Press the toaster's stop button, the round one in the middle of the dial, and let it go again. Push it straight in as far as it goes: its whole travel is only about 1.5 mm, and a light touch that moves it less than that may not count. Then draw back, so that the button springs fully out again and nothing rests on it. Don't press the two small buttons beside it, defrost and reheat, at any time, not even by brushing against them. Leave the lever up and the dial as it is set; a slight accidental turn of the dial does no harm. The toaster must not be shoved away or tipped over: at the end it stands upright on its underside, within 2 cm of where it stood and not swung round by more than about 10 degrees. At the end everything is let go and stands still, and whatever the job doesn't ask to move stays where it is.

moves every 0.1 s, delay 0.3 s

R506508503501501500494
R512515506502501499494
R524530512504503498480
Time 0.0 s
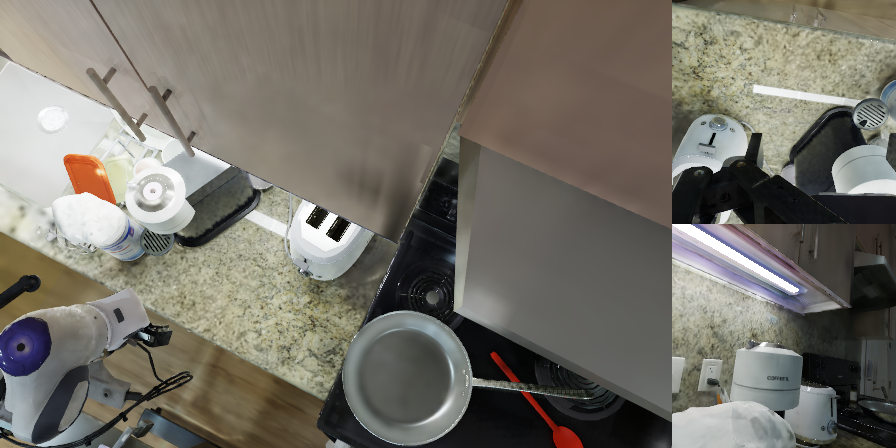C574 R416756275508598518405503530089e372685149

R535542517506504497485
R545553520507506497471
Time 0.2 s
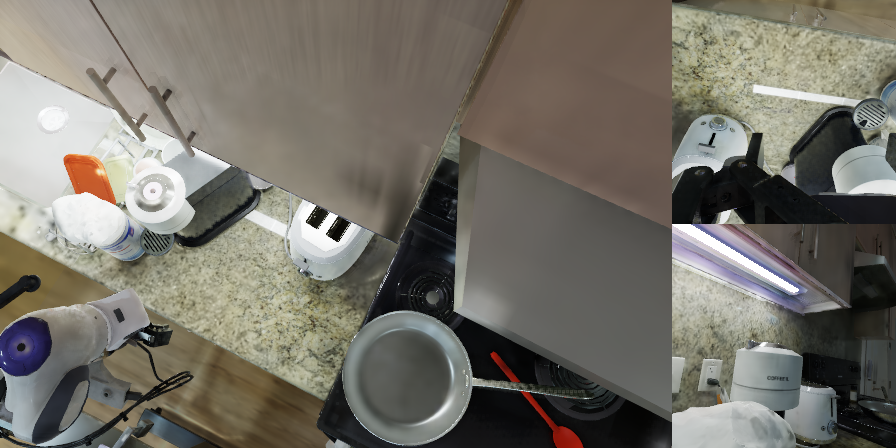C574 R416757276509598519405502530082e373685149

R551560522507506496481
R553563523507506496466
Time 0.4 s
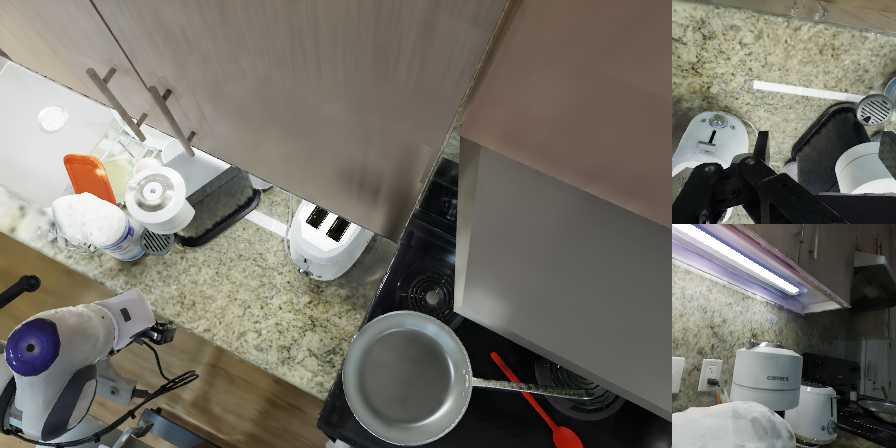C574 R420762278509597522405502532070e374685152

R554563524507506495475
R554562525508506495469
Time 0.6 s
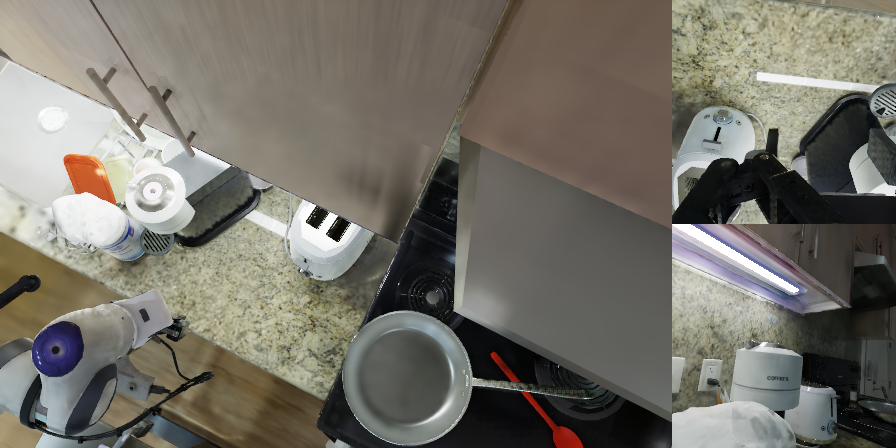C574 R426771282511596526406502535058e376684156

R554562525508506495479
R554562525508505495468
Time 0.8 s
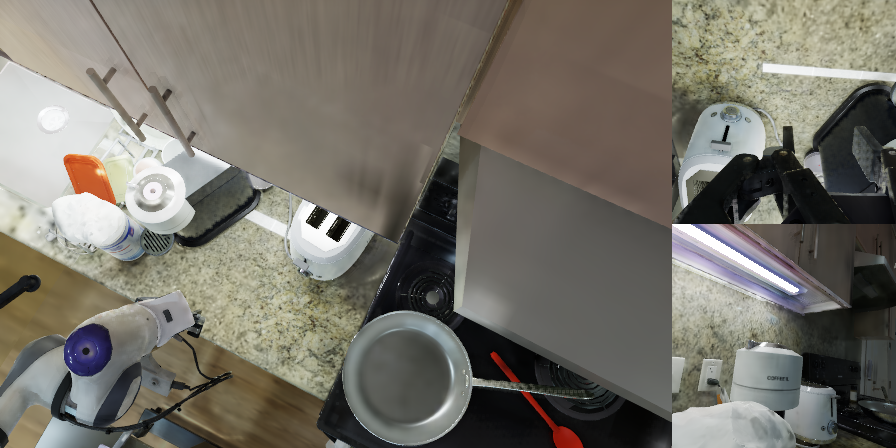C574 R434780285514595529408502539038e379684163

R554562526508505495474
R554562527508505496484
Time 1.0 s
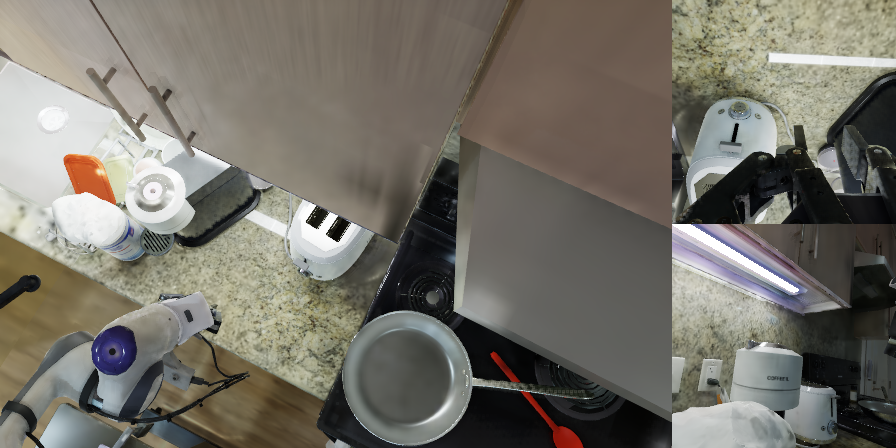C574 R441790289517593533409502542027e383685170

R555561529508505496495
R557561532508505496500
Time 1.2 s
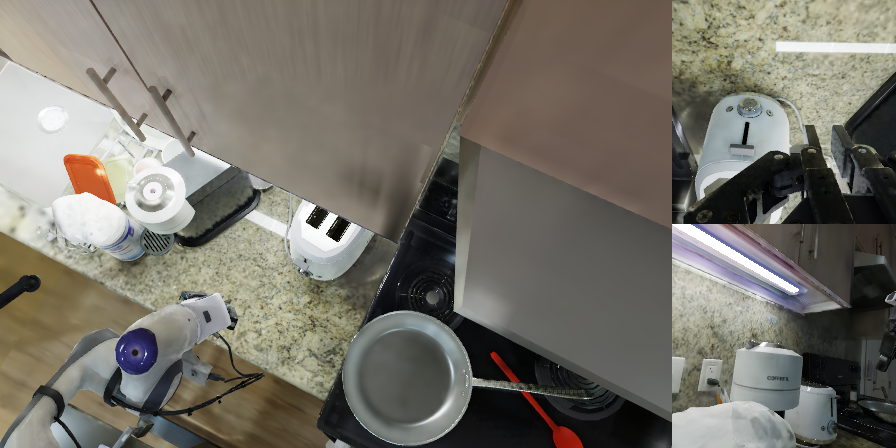C574 R448799292520591536411502545007e387687179

R557561534508505495500
R552557533508505496500
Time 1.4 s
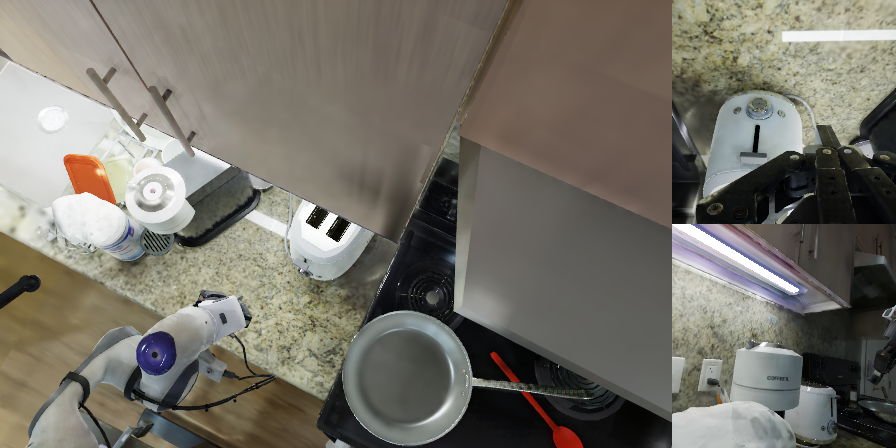C574 R455808294523589539412501548000e392690187

R548552532508504496500
R539541528507503497500
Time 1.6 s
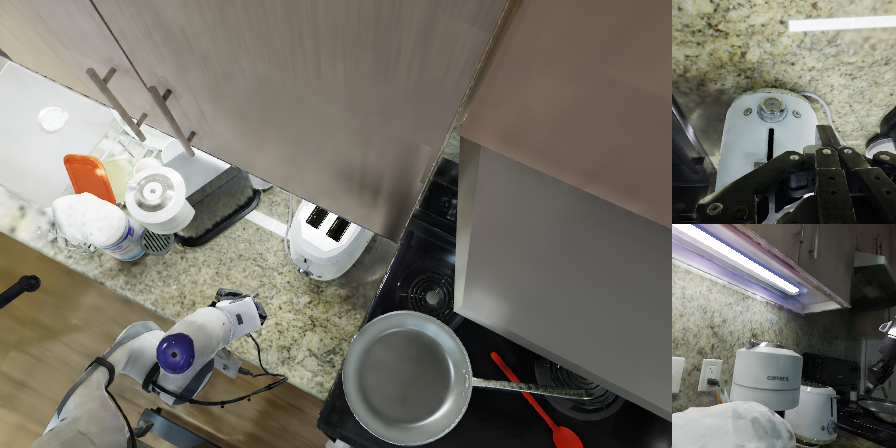C574 R462817298526587542414501551000e398696196

R533530524506502498500
R523516518504501498500
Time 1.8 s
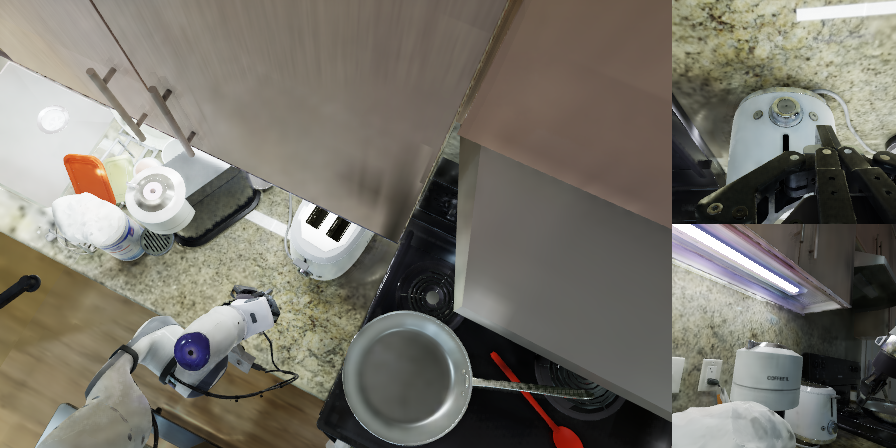C574 R468826301529585544416501554000e404702203

R515505513503500499500
R509499510
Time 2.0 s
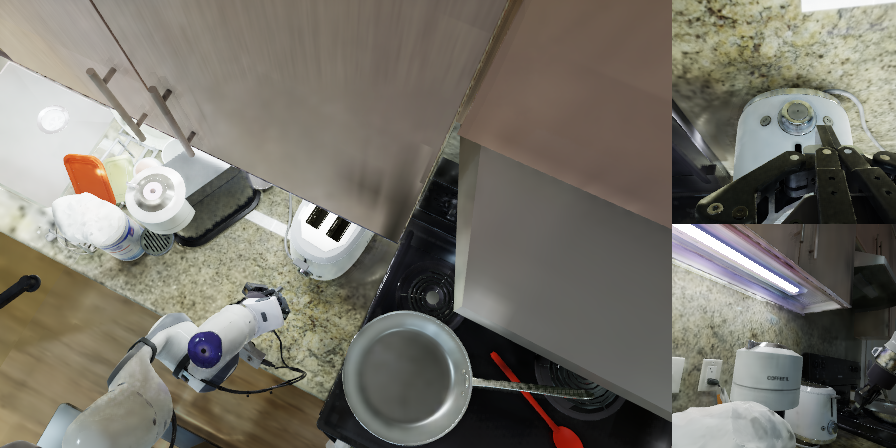C574 R473832304531584545417501555000e408707208

R506496507
R505496505
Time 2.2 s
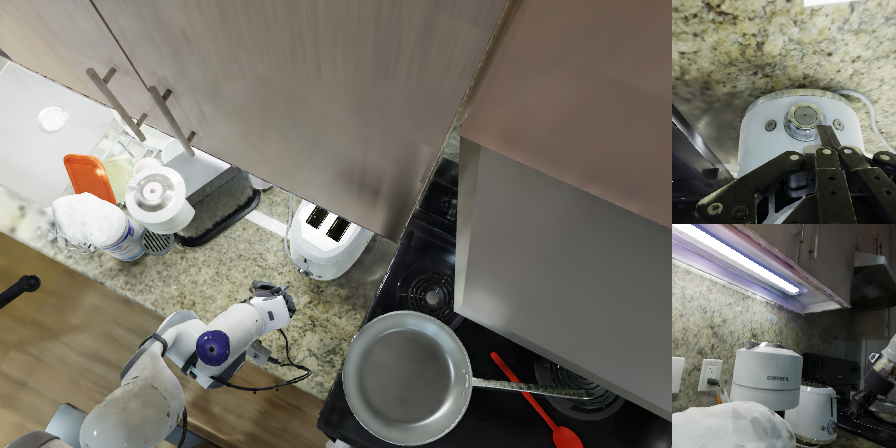C574 R475835305531583546417500556000e411710209

R505497504
R505498503
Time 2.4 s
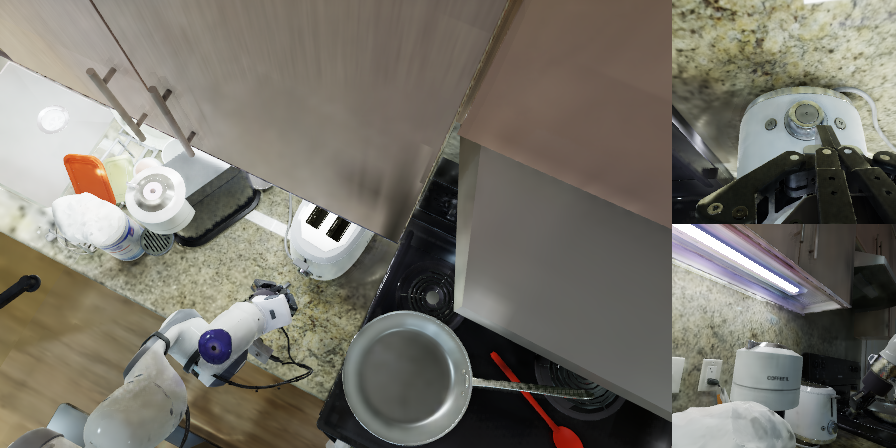C574 R475835306531583547417500556000e411710210

R504499502
R502501501
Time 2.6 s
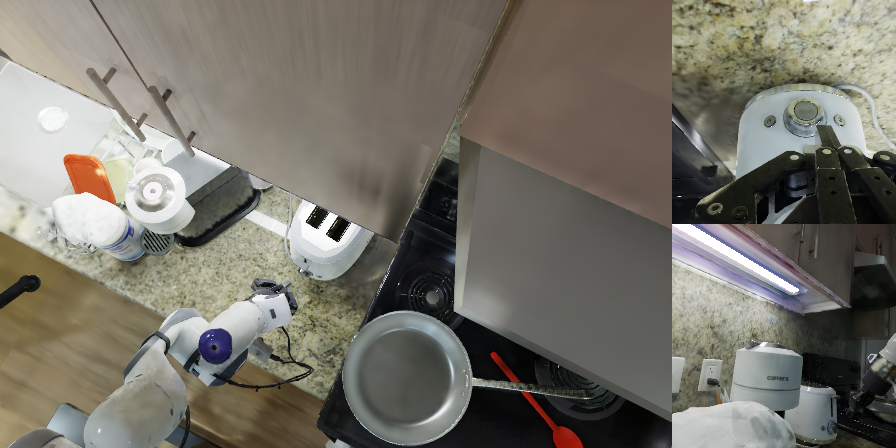C574 R476834307531582547417500556000e411710209

hold
hold
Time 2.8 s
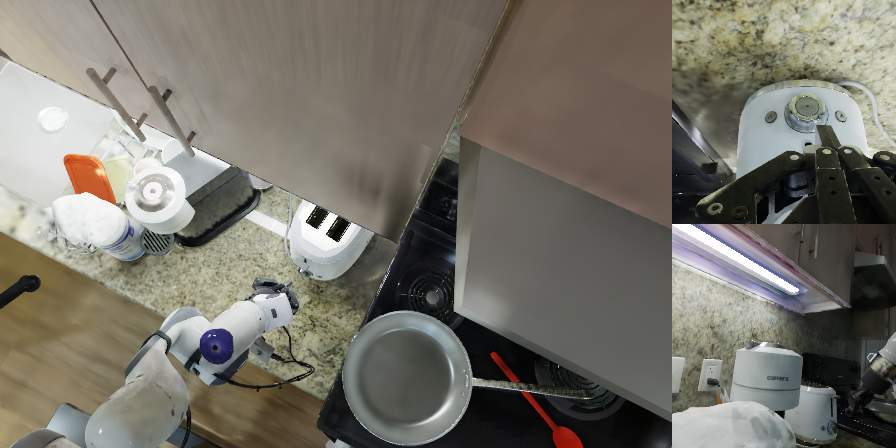C574 R477833307531582548417500555000e412710209

hold
hold
